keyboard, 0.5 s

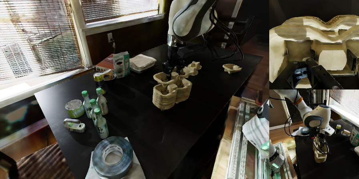R 193 362 611, 4 100 -2, -87 2 -50, 57. Camera 540, -2 58 81, 100 4 0

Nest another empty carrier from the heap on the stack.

> f1 w1 x40
